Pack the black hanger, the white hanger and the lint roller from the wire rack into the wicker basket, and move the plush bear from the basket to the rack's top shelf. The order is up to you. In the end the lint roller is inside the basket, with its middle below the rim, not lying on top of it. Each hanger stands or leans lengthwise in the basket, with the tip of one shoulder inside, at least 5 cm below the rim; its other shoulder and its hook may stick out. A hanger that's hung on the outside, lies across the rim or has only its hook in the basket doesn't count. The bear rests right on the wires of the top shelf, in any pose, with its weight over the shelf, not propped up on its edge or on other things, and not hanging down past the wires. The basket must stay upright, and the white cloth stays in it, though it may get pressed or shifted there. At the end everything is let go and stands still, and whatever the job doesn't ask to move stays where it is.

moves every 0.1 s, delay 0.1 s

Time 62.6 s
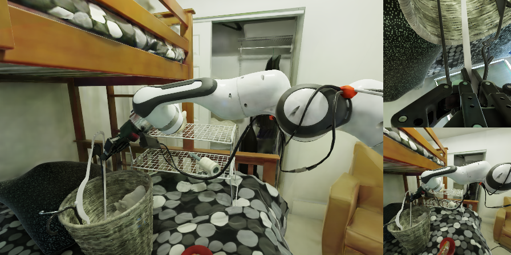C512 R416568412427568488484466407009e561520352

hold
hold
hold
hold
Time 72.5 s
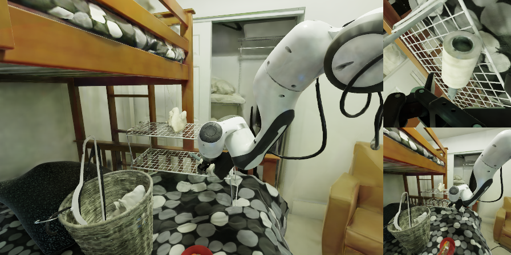C512 R521592453510562577433562458088e572488328

R501500498
R500499498
R500498499
R501498499
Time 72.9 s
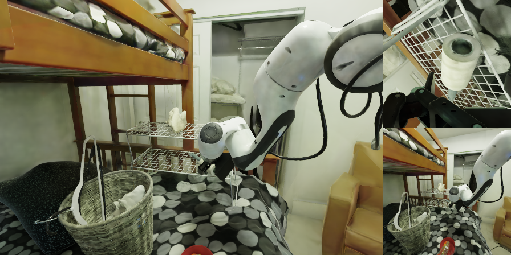C512 R521593453510563577433562458088e572488328

R501498500
R501498500
R501498499
hold
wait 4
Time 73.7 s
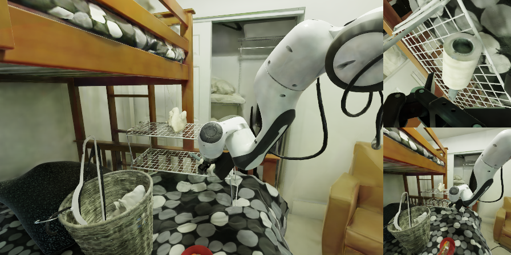C512 R521592453510562577433562459088e573488328

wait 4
R501504506
R503507511
R506513520
R508518527
R504517526
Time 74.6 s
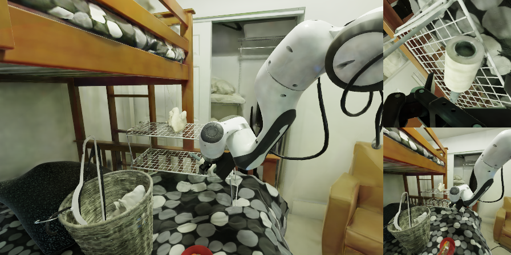C512 R523593454511563577433562459088e573488329

R498519527
R493519526501497501500
R490519526501497502500
R490518524501497502500
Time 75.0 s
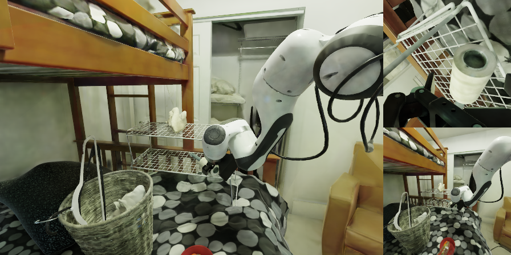C512 R526596458512563577433562460088e571491331

R490517523501498502500
R491515521
R490515519500498502500
R490515518500498503500
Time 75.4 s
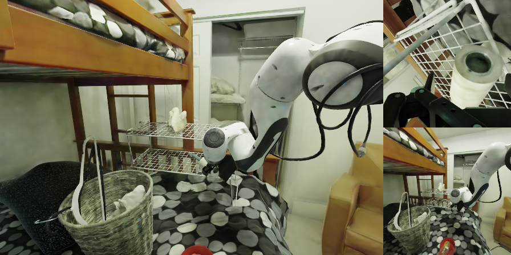C512 R527599463512562578434563460088e568494334

R490515517500498503500
R491514515500498503500
R490512513499498503500
R490511511499498503500
